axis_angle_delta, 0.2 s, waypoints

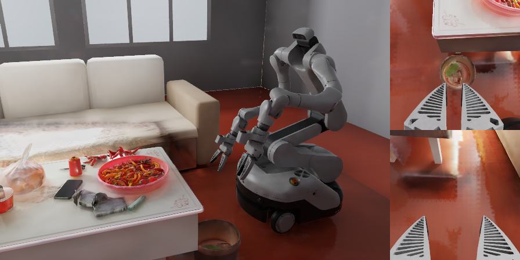R 435 -228 -185, 51 0 -86, 2 -100 2, 119. L 592 414 88, 38 -3 -93, -8 -100 0, 35. Base. Camera 1297 1685 836, -33 -88 -34, -94 35 0

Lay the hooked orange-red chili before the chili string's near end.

right position: 0.0 0.0 0.0
left position: -0.1 0.1 0.0; rotation: 0.38 0.86 -0.34 0.2; gripper: 3.6
base: 0.9 -0.6 0.0
